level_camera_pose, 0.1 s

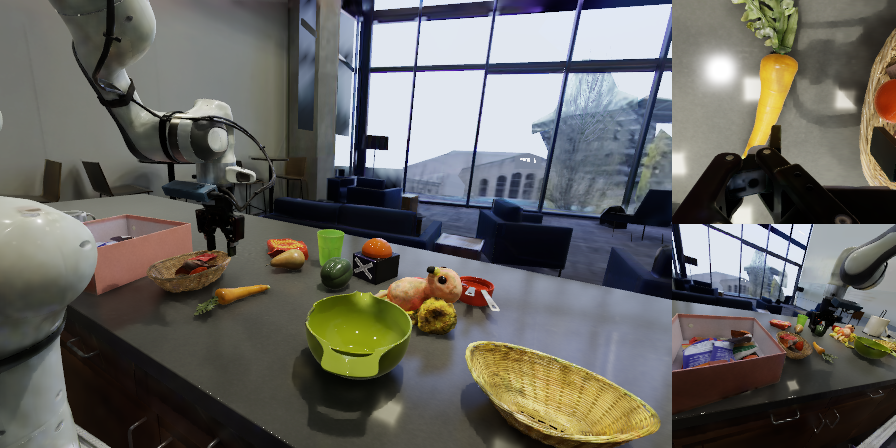R -271 263 765, 1 100 2, -87 0 50, 68. Camera 382, 1 23 97, 100 -4 0
R432566441501600502413500550068

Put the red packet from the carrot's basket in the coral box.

R424563449500600500404500529068
